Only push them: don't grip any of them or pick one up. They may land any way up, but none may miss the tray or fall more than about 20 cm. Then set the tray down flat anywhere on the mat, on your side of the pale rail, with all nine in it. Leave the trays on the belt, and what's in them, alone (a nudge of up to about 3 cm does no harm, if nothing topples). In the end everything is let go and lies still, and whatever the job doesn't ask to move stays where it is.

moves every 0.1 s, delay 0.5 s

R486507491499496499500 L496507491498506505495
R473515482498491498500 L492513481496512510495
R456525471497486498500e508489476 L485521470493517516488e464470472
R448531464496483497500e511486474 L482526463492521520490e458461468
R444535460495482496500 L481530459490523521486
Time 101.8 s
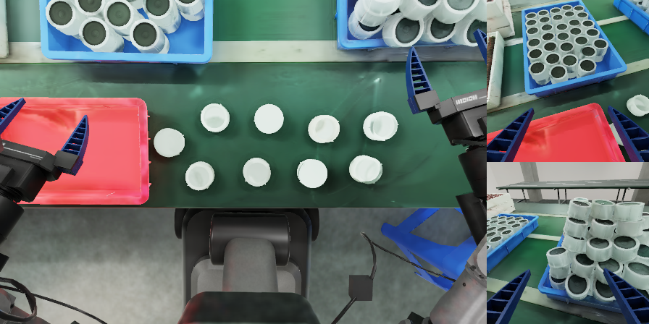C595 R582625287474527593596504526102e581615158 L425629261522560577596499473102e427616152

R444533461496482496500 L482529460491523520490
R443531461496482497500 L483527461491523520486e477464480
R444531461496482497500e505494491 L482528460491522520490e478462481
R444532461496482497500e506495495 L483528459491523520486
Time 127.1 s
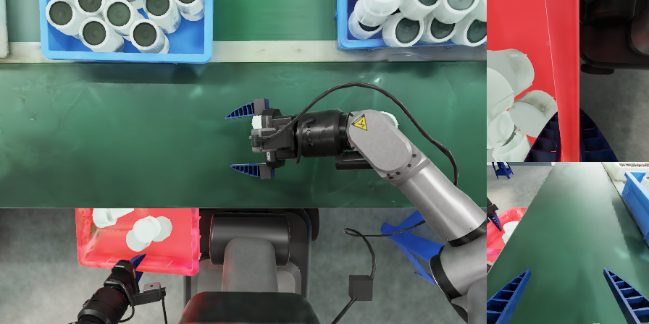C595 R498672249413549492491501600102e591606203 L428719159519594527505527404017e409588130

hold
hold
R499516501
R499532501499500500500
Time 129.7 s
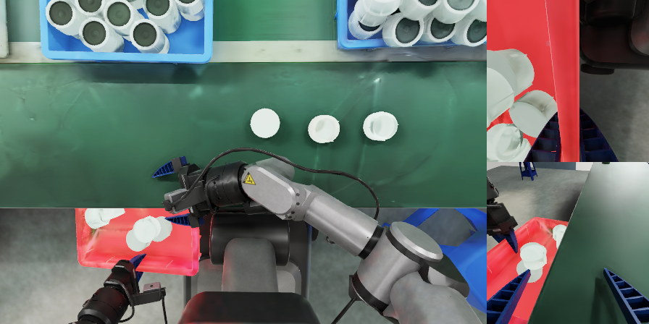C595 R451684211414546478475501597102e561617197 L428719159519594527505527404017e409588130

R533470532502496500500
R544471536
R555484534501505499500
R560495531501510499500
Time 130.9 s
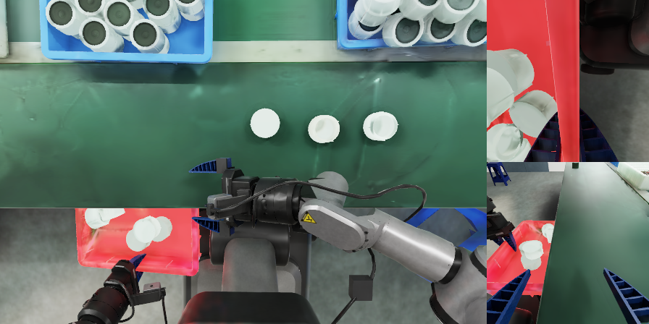C595 R477671218411546498498501600102e593610190 L428719159519594527505527404017e409588130

R565503528500512498500
R565503527500512498500
R565502527500512498500
R565502527500512498500
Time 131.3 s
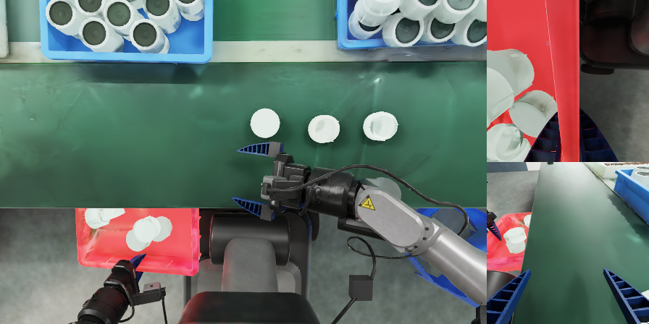C595 R502671229412547512514501599102e605602181 L428719159519594527505527404017e409588130

R565502527500512499500
R565503527499512499500e500499494
R565502527499512498500
R564501528500513498500
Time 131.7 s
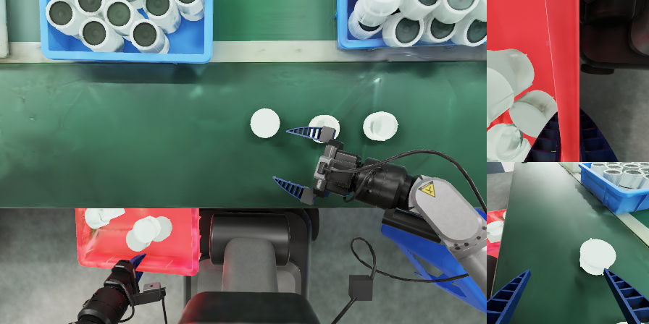C595 R527671241416548526530501595102e611598173 L428719159519594527505527404017e409588130

R554501523500510499500
R544501519500508499500
R523500511501504499500
R508500504
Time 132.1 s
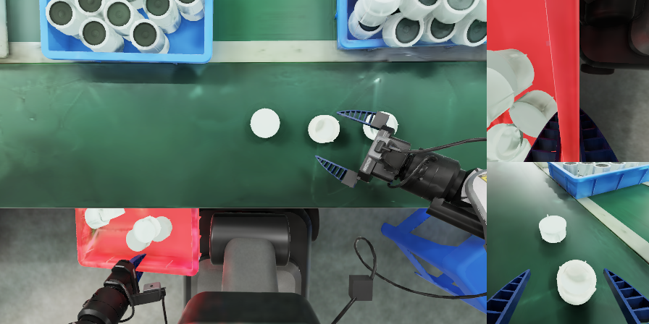C595 R553671251422549539545502589102e612595171 L428719159519594527505527404017e409588130

hold
hold
hold
hold
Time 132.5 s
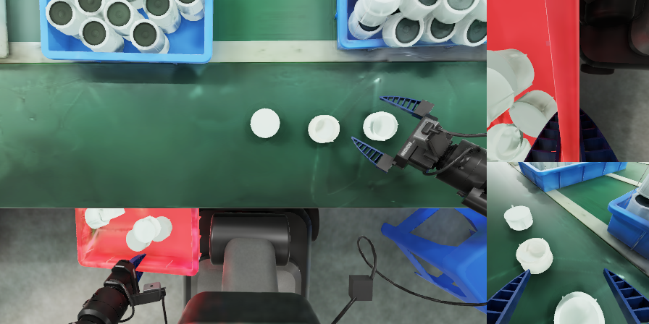C595 R572672260428550548556501583102e613595173 L428719159519594527505527404017e409588130

R516499491500504500500
R532499481500508500500
R524519483499506499500
R509536493
R498533500
R499524501
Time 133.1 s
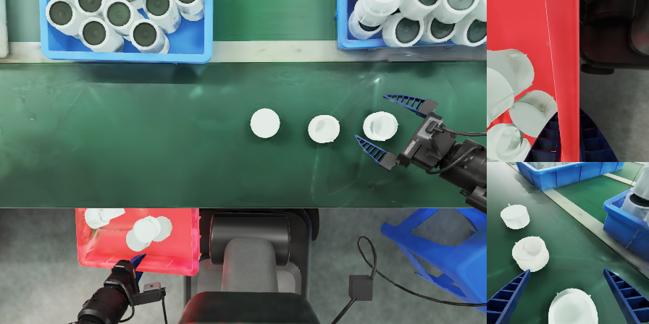C595 R574671260429550550557500582102e612595173 L428719159519594527505527404017e409588130

R487512496501497501500
R474504491501493502500
R459501485501485503500
R451500482502478503500
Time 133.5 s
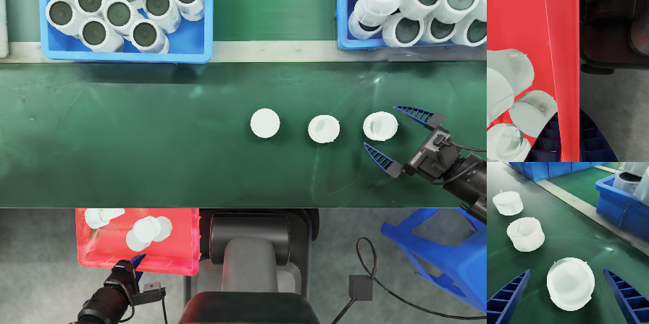C595 R582679255432550554562500578102e610598171 L428719159519594527505527404017e409588130

R448500483501474502500
R449501484500473501500
R448500484500473500500
R448500483500474500500
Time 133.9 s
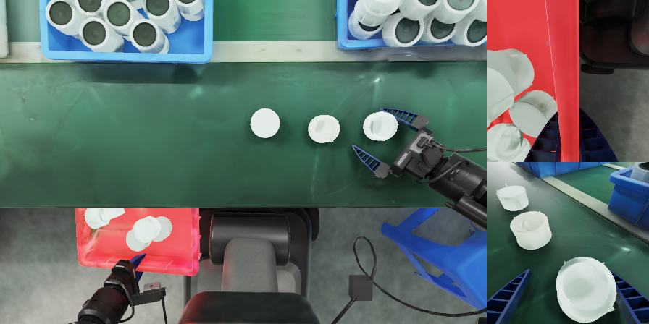C595 R574684253427548549556500583102e606602175 L428719159519594527505527404017e409588130

R448499483500478500500
R448500483500483500500
R448500483500490500500
R447500483500496500500
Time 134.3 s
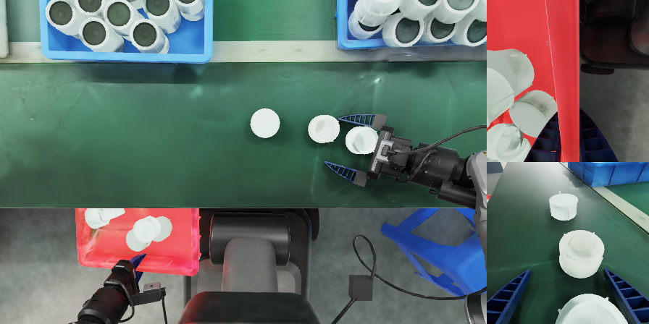C595 R554684246413546521523500597102e603604185 L428719159519594527505527404017e409588130

R448500480e489512482
R448500479e486513482
R448498482
R448499482
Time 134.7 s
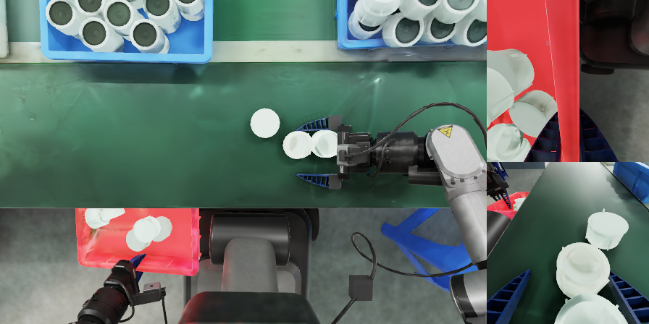C595 R533684239411546496496501600102e598606192 L428719159519594527505527404017e409588130

R447499480500497501500
R447499480500496501500
R447499482500494501500
R447499482500493500500
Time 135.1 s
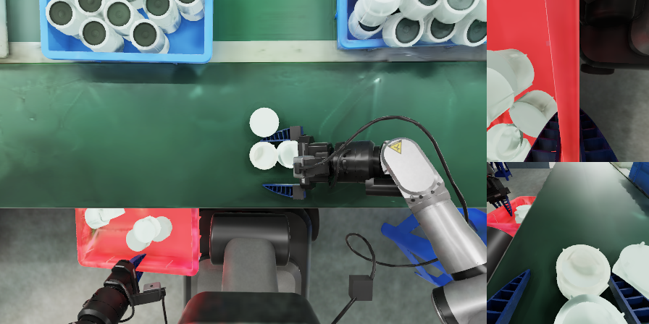C595 R512684233412546495494501600102e594610187 L428719159519594527505527404017e409588130

R448499483501492500500
R448499482501491501500
R449500481500491500500
R449500481500492500500
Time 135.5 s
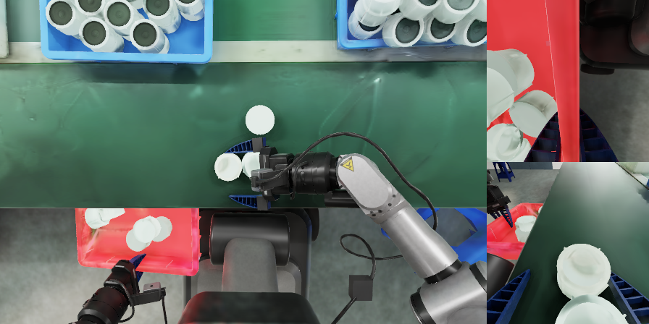C595 R491684226411546491491501600102e586614186 L428719159519594527505527404017e409588130

R452499475500495500500
R456500470
R459500463500503500500
R461500460500507500500
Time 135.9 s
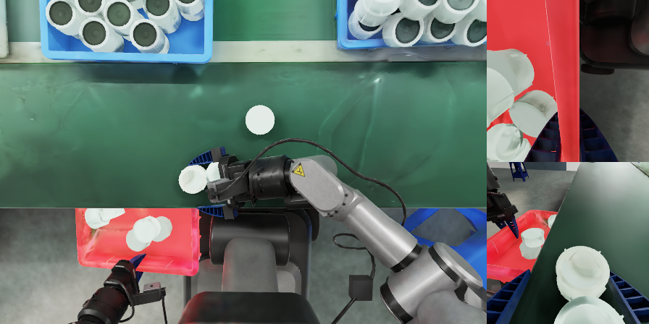C595 R471684219413545481479501598102e574617191 L428719159519594527505527404017e409588130

R465499460499508501500e490504477
R468498464499508501500e489502481
R492487487501500500500
R511472507500495501500
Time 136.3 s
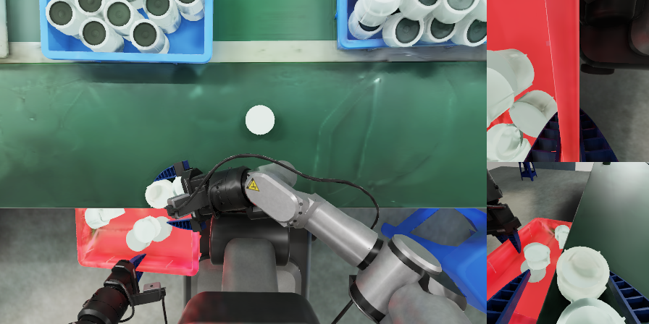C595 R452684209414546478475500597102e562619192 L428719159519594527505527404017e409588130

R529470533501495500500
R537471539501496500500
R543483546502500499500e537488528
R545495547502504499500e535488520
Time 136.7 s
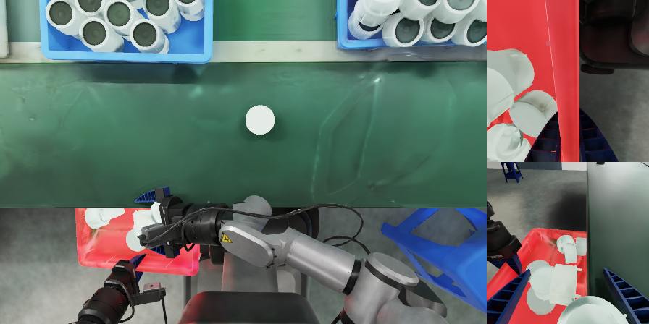C595 R439683196412546486485501599102e559620185 L428719159519594527505527404017e409588130

R547502548502505498500
R546502548501506498500
R546501548501506498500
R547502548500506498500
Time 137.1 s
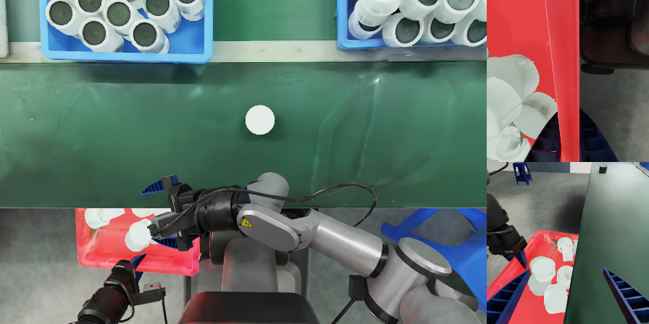C595 R450672207413545481479502598102e569618192 L428719159519594527505527404017e409588130

R548502548500506498500
R548502548501506498500
R547502548501506498500
R547501548500506498500
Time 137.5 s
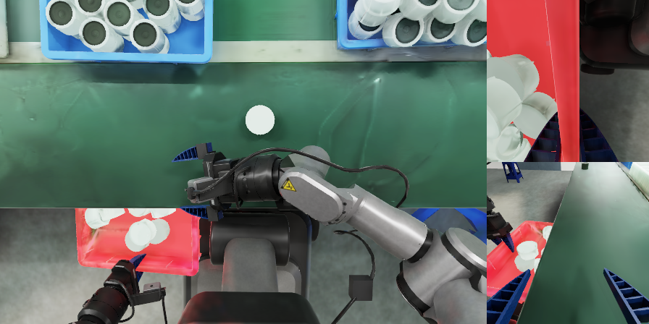C595 R469671225413547487486501599102e581613198 L428719159519594527505527404017e409588130

R540501540500505498500
R533501533501504498500e500496507
R517501517e498500503
R505500507
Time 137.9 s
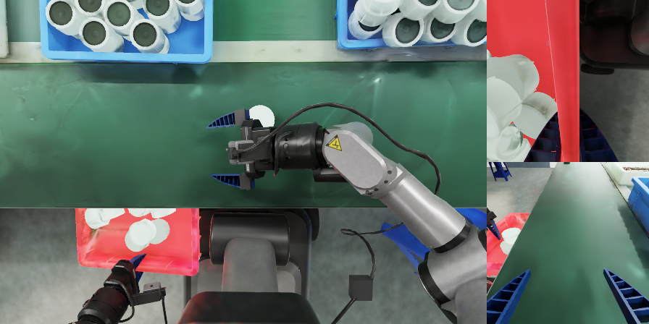C595 R487671244413548494493501600102e588609201 L428719159519594527505527404017e409588130

hold
hold
hold
R501518500
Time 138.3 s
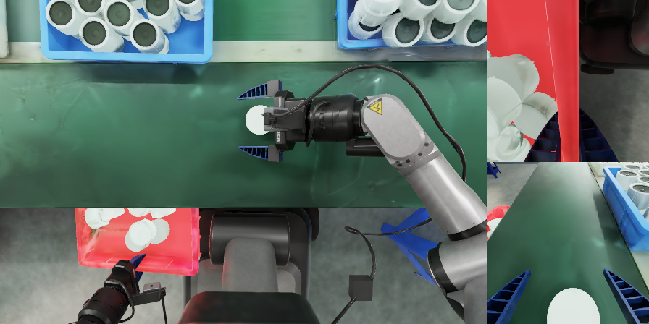C595 R502671258414550499499500600102e589606205 L428719159519594527505527404017e409588130

R501535500
R501534499
R500523501
R490511493499499502500
R479503484499497503500
R467499474499495504500
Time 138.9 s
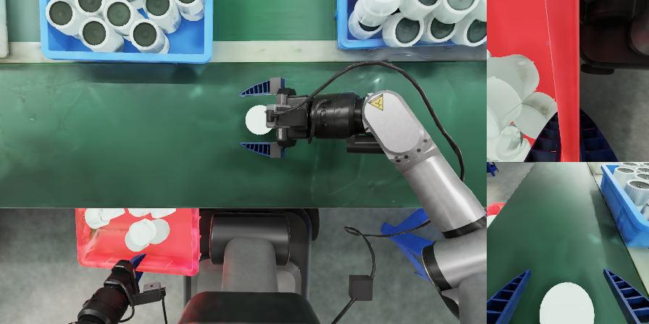C595 R502676259414550499499499600102e587607205 L428719159519594527505527404017e409588130

R461500467499493504500
R458500464499492503500
R459501465500492501500
R458500465500492500500
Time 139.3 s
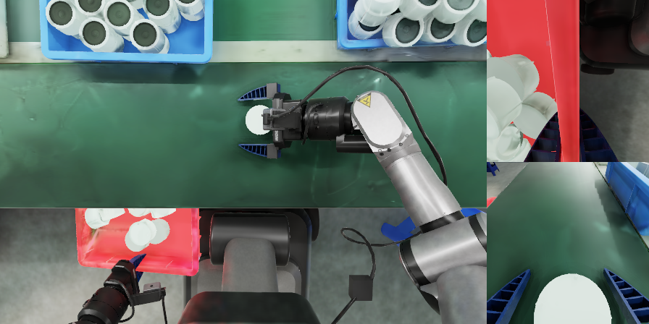C595 R500684257413549498498500600102e579610207 L428719159519594527505527404017e409588130

R458500464500492500500
R458499464500493500500
R459500464500493500500
R461499461500494501500
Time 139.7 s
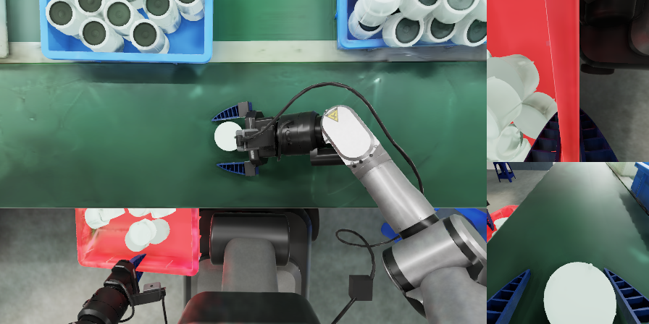C595 R485684244412545489488501599102e574613204 L428719159519594527505527404017e409588130

R463500460500496500500
R465500457
R466499456
R467499455499505501500
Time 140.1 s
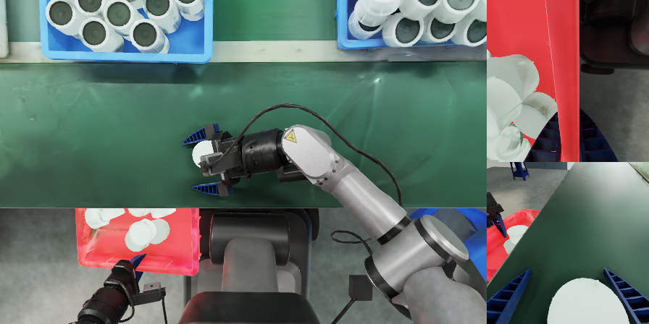C595 R468684230413546480478501597102e567615202 L428719159519594527505527404017e409588130

R466499456499510501500e498507475
R469498456499508501500e496505479
R473498458500505501500
R495486490500500501500
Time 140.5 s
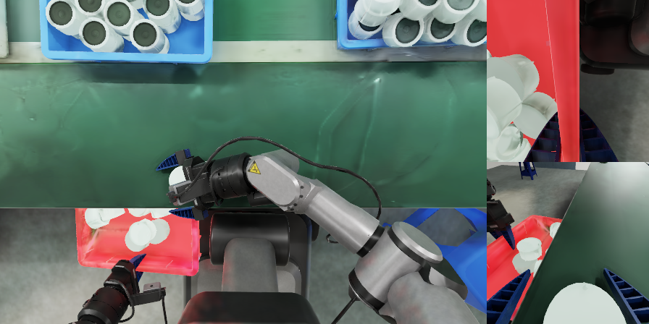C595 R453684215415546476473500596102e561617197 L428719159519594527505527404017e409588130

R516473517499494501500
R527470539501493500500
R526470538502493500500e524486541
R515482523501496500500e515490527
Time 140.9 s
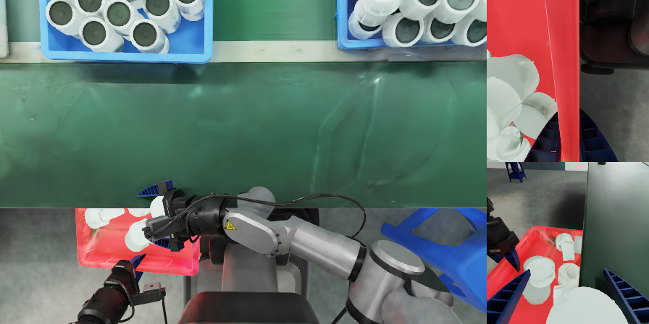C595 R441685199412546486484500599102e560619190 L428719159519594527505527404017e409588130

R506495509
hold
hold
hold
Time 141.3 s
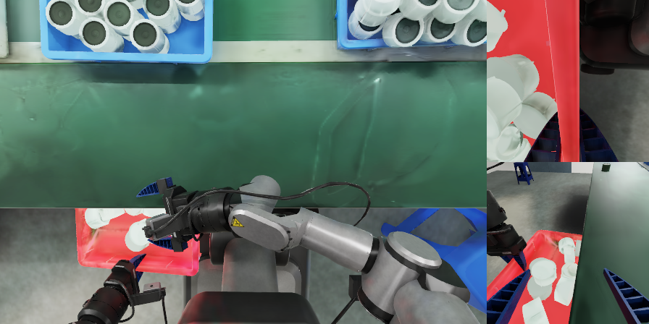C595 R446675204413545479477502597102e564618194 L428719159519594527505527404017e409588130

hold
R518498510500504499500 L498500489
R535495520500509499500 L497501478
R548494529501512499500 L495500463498501501490
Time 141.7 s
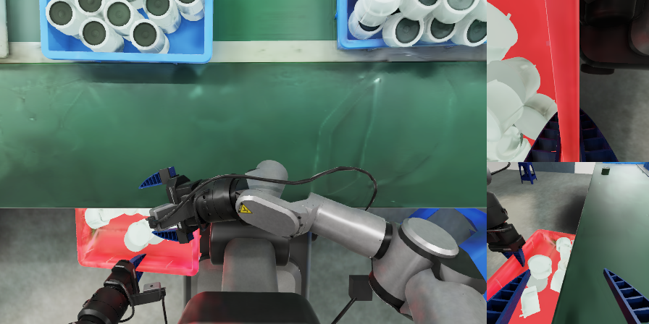C595 R448672208414545477475501597102e568615200 L428719159519594527505527404017e409588130

R551492530501513499500 L494497458
R554492532501514498500 L490474471499501504490
R554491531501514498500 L485454485499501506490
R553491531501514498500 L483443498501498507490
R553491531501514498500 L481442498500499507490
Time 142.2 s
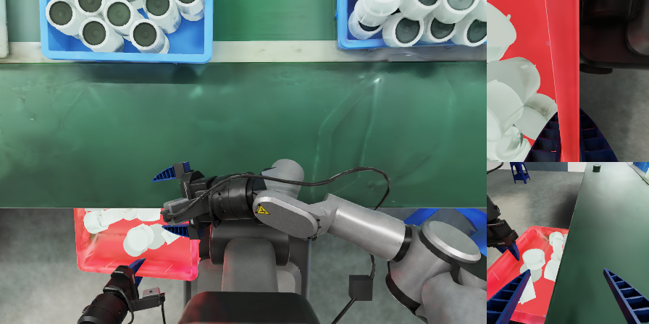C595 R458670213413546484482501598102e577614199 L428719154519594528506527404017e408586130

R545493526500512499500e525486480 L483441496499499507490
R537495522500510499500e518489483 L482441497499500507490
R520497511500505499500 L483445506500500507490
R507499504 L484448515500500506490
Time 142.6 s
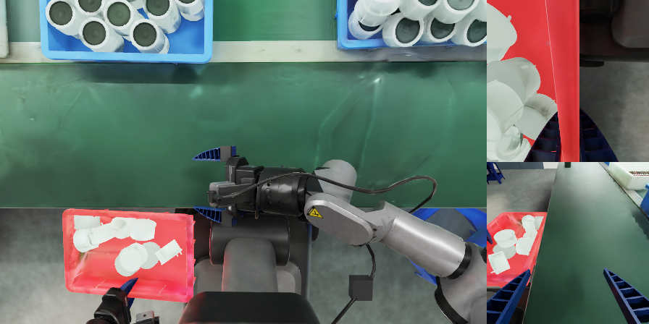C595 R479667226413549501502501600102e594608192 L424707145514595527503527404017e410574123

L488468538500500504490
L492488555
L494498569
L494500572e495547501
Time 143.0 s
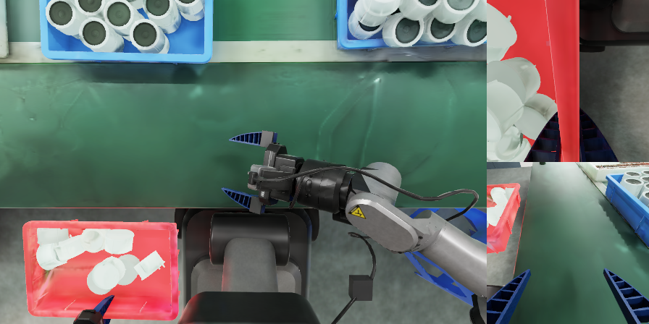C595 R495664235415550514516500599102e604603186 L417683145504596527501527404017e417553114

L495500571e484550509
L496500571
L496500572
L496500572
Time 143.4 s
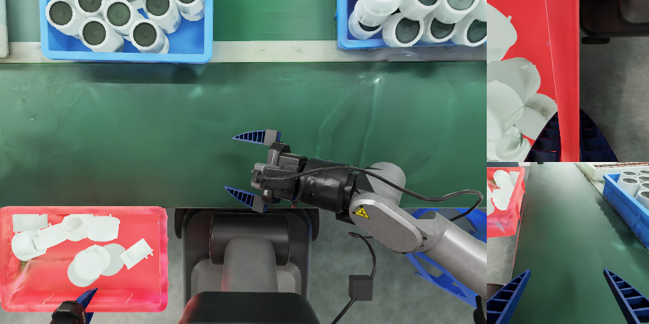C595 R496664235415550514517500599102e605602186 L414673160501597525500525403017e424549112

L497499569
L496500565
L498508544
L499514526
